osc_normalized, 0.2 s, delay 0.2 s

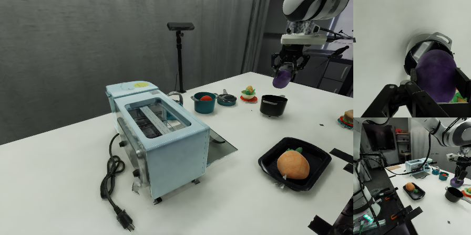R 607 -258 205, 0 0 -100, 84 55 0, 52. Camera 272 563 457, 70 -49 -52, -59 -81 -3

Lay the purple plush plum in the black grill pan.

[-0.096, 0.085, -0.007, 0.000, 0.000, 0.000, 0.71]
